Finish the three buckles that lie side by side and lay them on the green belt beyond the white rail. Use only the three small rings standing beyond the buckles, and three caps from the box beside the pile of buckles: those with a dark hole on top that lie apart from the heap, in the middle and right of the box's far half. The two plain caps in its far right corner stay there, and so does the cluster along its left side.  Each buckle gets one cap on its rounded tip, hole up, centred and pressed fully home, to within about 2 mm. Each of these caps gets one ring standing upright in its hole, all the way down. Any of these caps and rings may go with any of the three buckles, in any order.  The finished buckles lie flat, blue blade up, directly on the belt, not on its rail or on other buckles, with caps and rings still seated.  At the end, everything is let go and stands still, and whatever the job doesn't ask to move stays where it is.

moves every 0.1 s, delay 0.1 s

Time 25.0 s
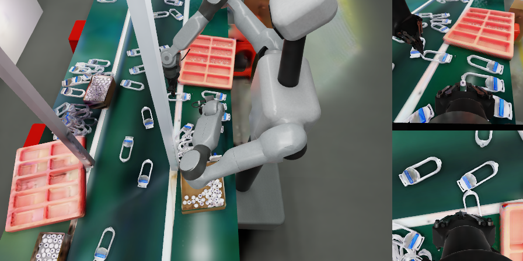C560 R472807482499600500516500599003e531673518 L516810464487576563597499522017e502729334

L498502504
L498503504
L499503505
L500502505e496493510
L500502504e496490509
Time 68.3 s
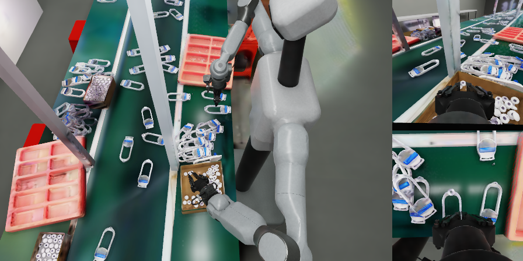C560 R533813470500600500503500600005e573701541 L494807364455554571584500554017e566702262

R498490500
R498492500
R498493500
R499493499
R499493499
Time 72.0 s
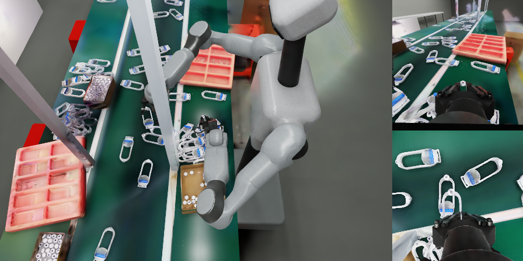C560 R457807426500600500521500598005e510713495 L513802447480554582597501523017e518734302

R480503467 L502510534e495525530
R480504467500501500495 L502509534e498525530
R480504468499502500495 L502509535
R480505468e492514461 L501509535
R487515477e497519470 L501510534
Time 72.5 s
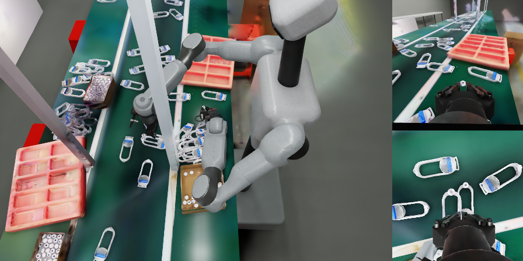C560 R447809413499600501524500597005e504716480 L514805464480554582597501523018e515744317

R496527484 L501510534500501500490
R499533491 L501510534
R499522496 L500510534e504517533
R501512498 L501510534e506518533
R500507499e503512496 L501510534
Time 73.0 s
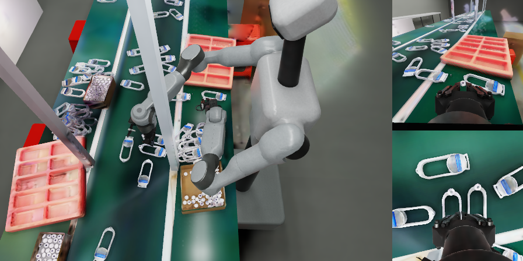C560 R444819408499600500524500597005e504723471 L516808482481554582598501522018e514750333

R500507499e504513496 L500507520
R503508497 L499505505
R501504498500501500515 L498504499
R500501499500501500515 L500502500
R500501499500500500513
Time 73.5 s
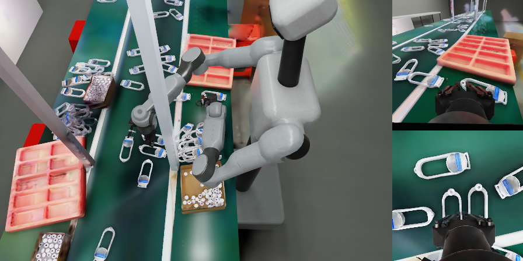C560 R444821407499600500524500597016e505726470 L516810488481554582597501522018e515753341

hold
hold
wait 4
R500491499
R500482500
R499476500
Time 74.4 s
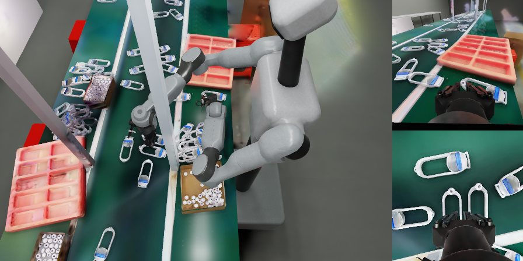C560 R445819407500600500524500597020e505725470 L516811489481554582597501522018e515753341

R498476501
R499480501
R499485501
R499488501
R499489501
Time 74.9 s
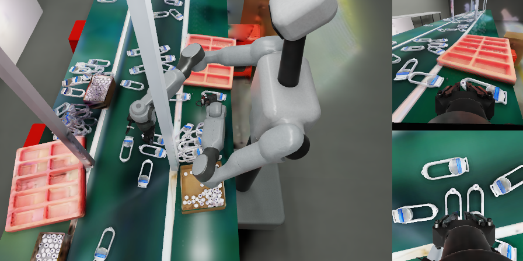C560 R445810407499600500524500597020e504722472 L516811489481554582597501522018e515753341

R499490501
R499492501
R500493501
R500493501
R500493501
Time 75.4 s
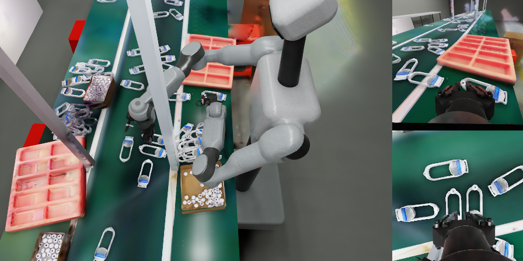C560 R445807407499600500524500597020e504720472 L516811489481554582597501522018e515753341

R499493501
R499495501
R500497501
hold
hold
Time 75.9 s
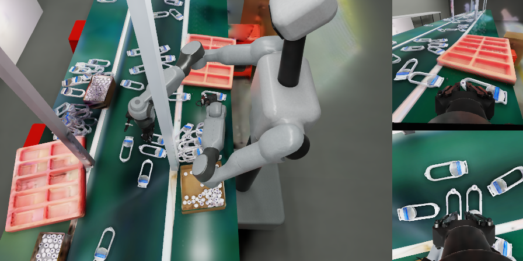C560 R444805407499600500524500597020e503719473 L516811489481554582597501522018e515753342

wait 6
L498502509
L496505519
L495505523
L494506523
L495506517
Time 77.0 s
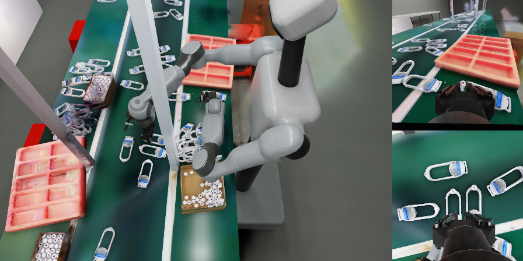C560 R445805407499600500524500597020e503719473 L515813497481554582597501522018e516755348

L496506511
L497508504e507507503
L499509501e508509500
L500510499
L498509499
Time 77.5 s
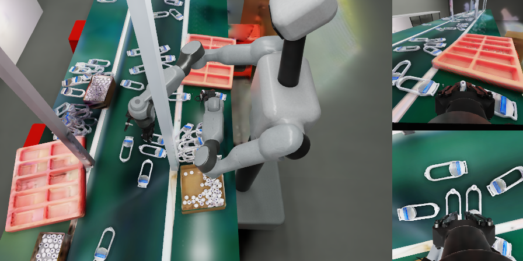C560 R445805407499600500524500597020e503719473 L514816500481554582597501522017e518757352

L498508500
L500508500
L501507500
L501507499e507507499
L501504499e506506498
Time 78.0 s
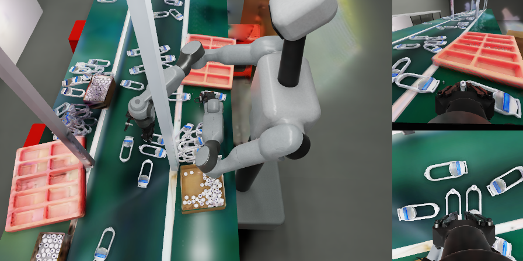C560 R445805407499600500524500597020e503719473 L514819500481554582597501523017e519758353

L500503499
L499500498
L499497498
L499495498
L499494499
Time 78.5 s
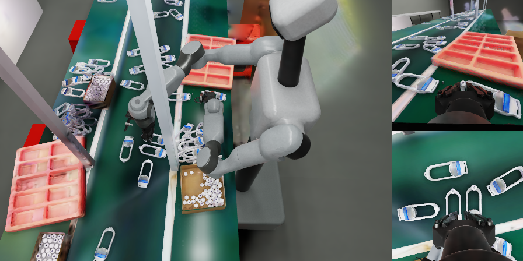C560 R445805407499600500524500597020e503719473 L514819500481554582597500522017e520759352

L499495500
L499497500
L499498500
L499498500
hold
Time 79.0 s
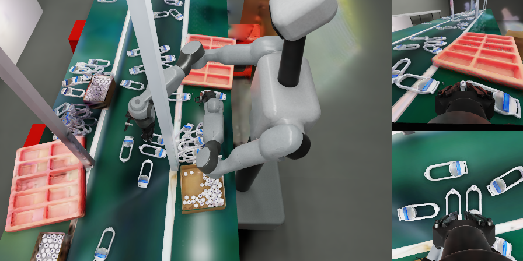C560 R445805407499600500524500597020e504719475 L514818500481554582597501523017e520759352

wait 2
R507501513 L500502500
R515502526 L500504500
R516503532500501499500 L500506500
R517504533 L501505499500500500514
R518504533500501500500 L502503500500500500511
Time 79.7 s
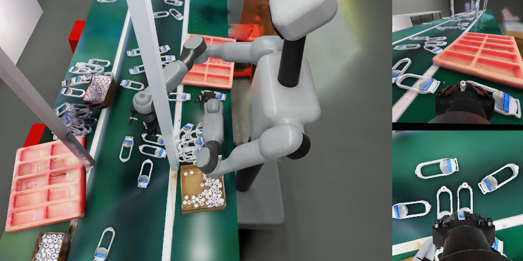C560 R450805416499600500524500597020e507720483 L513819500481554582597501523018e520759352

R518504531 L501502500500500500508
R518504531e513492532
R518504532500501500500e515489532
R516502534
R516502533 L501496498
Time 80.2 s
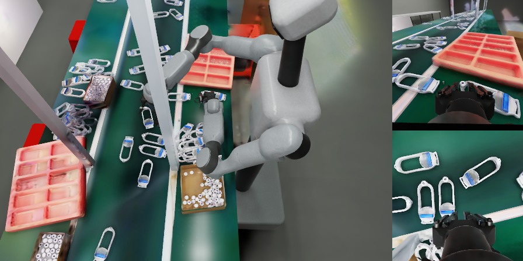C560 R459807431499600500525500597020e514718499 L514819500481554582597500523027e520759352

R518503533500501500500 L501489496e502502493
R518504531 L501486496e501502493
R518505532e518489526 L504482488
R519504532500501500500e520486526 L506479479
R517502533 L506478479
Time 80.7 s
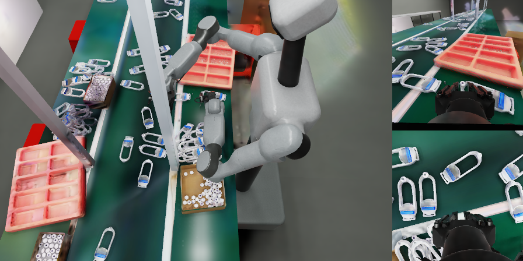C560 R469808447499600500527501596020e524715514 L515813494480555581597501523027e520759345

R517502532 L505481476500501500500
R518503533501501500500 L504486470
R518504532 L502489469
R519504531 L504489470500500499500
R520504532500501499500e525487520 L504488469e494484471
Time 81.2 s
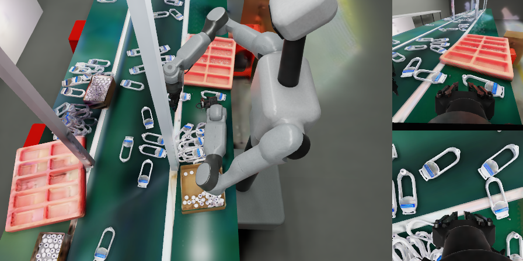C560 R476808460499600500528500596020e535711524 L516808481481555581597500523027e519756332

R518504531e524485518 L502488470499500500500e493481473
R517502532 L503489470
R518502533 L505490468
R518503531500502500500 L504491469499501499500
R519503531 L504489470e499480472
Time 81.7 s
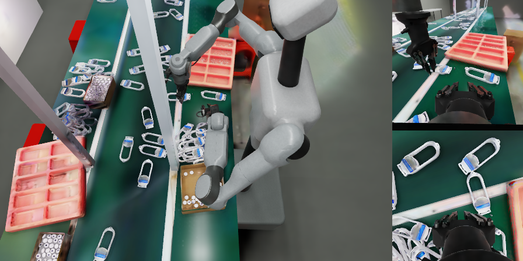C560 R485810477499600500529500596020e549707533 L516803462481557580597500523027e519747315

R520504532 L504488469e500478471
R519504531 L504491470499501500500
R520504531e528490510 L505491470
R520504530e527489509 L504490470
R516502528500502500500 L503491473499500500500
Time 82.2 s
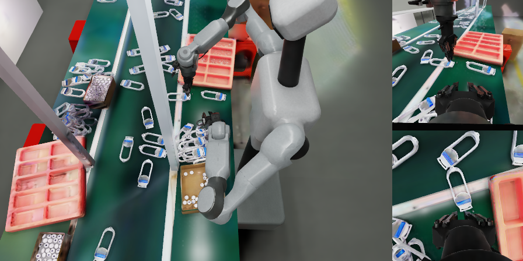C560 R495811492499600500529500596020e562704538 L517799446482558579597500522027e521739302

R510501519 L503493483
R507508511 L503496493
R504514505 L502499499e494491501
R505515504 Le492490503
R504513504
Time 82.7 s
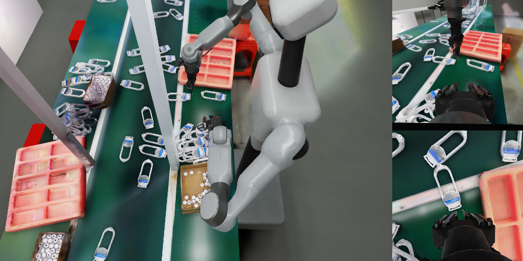C560 R497814497499600500531500595020e568702540 L518797442482559579597500523027e522734296

R503511503
R502509502
R501507501
R501506500 Le494493502
R501507500 Le493492502
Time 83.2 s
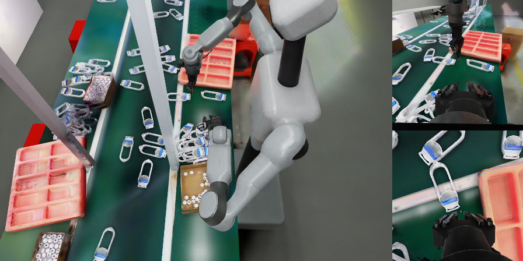C560 R498818498499600500531500595020e568703540 L518797442482558579597500522027e521733297

R501506500
R501505500
R500505500e494496499
R500504500e494496499
hold
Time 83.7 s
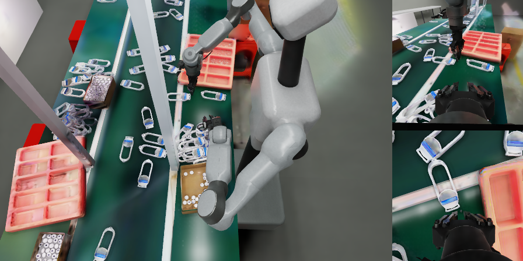C560 R499821498500600500531500595020e567703540 L518797442482559579598500522027e520732297

hold
hold
hold
hold
R500500500500500500480
R500500500500500500480
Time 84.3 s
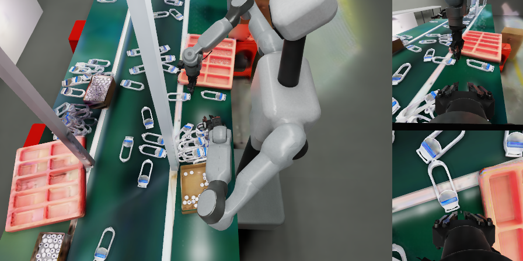C560 R499821498499600500531500595015e566702540 L518797442482559579597500522027e520731297

R500500500500500500489
hold
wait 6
R500493500
R500486500
R514482500500503500497
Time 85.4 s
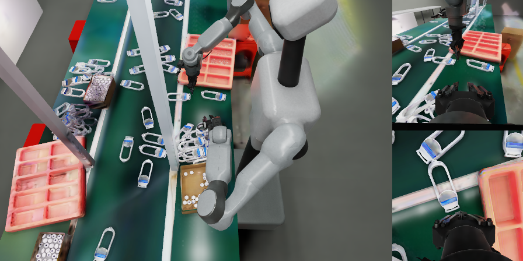C560 R499818498500600500531500595004e568702540 L518797442482559579597500522027e520731297

R525483499500506500497
R528486499500506500497
R523492500500506500497
R520497500500506500497
R518500500500505500497
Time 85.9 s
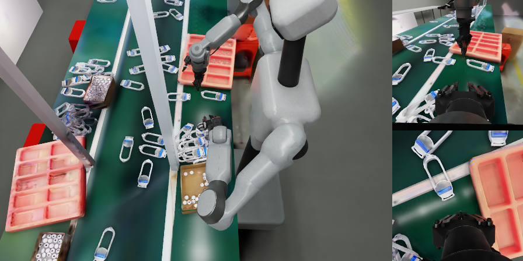C560 R509813498499600501541500591004e578700542 L518797442482559579597500522027e520731297

R517501499500504499497
R514501500500504499497
R511501500500503500497
R510501500500502500497
R509501499499502499497
